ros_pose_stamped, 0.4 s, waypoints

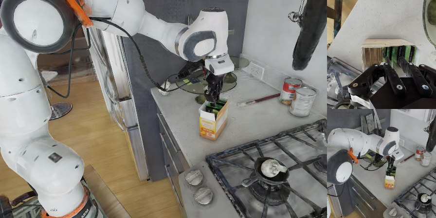R 601 -86 141, 12 2 -99, 96 25 13, 28. Camera 38 -491 576, 50 67 -55, 75 -65 -10
pose: {position: {x: 0.6011, y: -0.0858, z: 0.1406}, orientation: {x: 0.612, y: 0.789, z: 0.046, w: 0.043}}
gripper: {position: 0.0277}

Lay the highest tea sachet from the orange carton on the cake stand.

pose: {position: {x: 0.6061, y: -0.0837, z: 0.1362}, orientation: {x: 0.610, y: 0.790, z: 0.053, w: 0.041}}
gripper: {position: 0.0280}
